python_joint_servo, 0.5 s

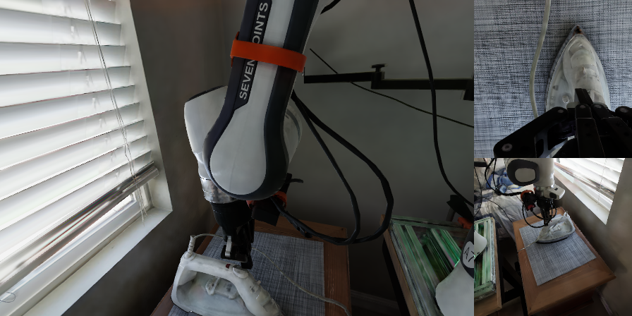R joints 7 14 -8 -151 3 157 -1, 381 -13 135, -14 0 -99, 3 100 0, 0. Camera 263 318 516, 32 -86 -39, -94 -32 -6
arm.servo_j([0.125, 0.242, -0.141, -2.644, 0.059, 2.748, -0.025])
arm.gripper.move(0.000)

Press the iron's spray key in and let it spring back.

arm.servo_j([0.140, 0.133, -0.159, -2.685, 0.025, 2.738, -0.006])
arm.gripper.move(0.052)
